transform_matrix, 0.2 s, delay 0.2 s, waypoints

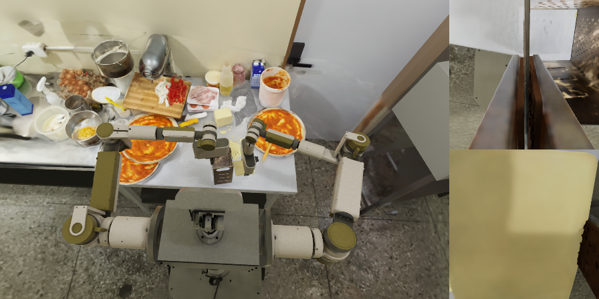R 411 -131 106, 0 0 -100, -98 -19 0, 72. L 378 34 229, -1 0 -100, 20 -98 0, 2. Camera -124 -37 1326, 46 1 -89, 5 -100 1
right matrix: 0.190 -0.982 -0.002 0.411 -0.982 -0.190 0.003 -0.131 -0.003 0.002 -1.000 0.106; gripper: 0.072
left matrix: 0.980 0.198 -0.010 0.378 0.198 -0.980 0.002 0.034 -0.009 -0.004 -1.000 0.229; gripper: 0.002

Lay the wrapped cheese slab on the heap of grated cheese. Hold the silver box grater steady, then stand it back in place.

right matrix: 0.193 -0.981 -0.001 0.409 -0.981 -0.193 0.003 -0.124 -0.003 0.000 -1.000 0.106; gripper: 0.062
left matrix: 0.982 0.190 -0.007 0.380 0.190 -0.982 0.000 0.034 -0.007 -0.001 -1.000 0.202; gripper: 0.000
